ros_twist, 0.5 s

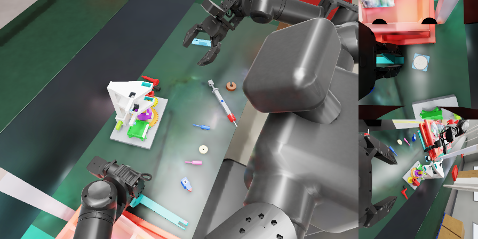R 400 -315 190, 40 58 -71, 83 -56 0, 107. L 343 192 22, 0 -1 -100, -3 -100 1, 37. Camera 101 321 886, 25 -46 -85, -88 -47 0

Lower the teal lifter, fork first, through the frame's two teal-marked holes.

right_twist: {linear: {x: 0.000, y: 0.000, z: 0.000}, angular: {x: 0.00, y: 0.00, z: 0.00}}
right_gripper: {position: 0.108}
left_twist: {linear: {x: 0.000, y: -0.001, z: -0.008}, angular: {x: 0.00, y: 0.00, z: 0.00}}
left_gripper: {position: 0.033}
